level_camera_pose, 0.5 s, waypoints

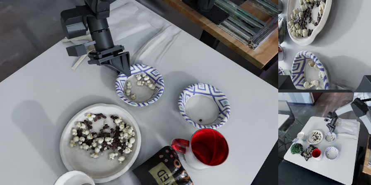R -42 546 361, 24 72 -65, -55 65 52, 41. Camera 578, 0 88 47, 100 0 0
R489636340524572435445565552041

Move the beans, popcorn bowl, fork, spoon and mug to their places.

R489636340524572435445565552002
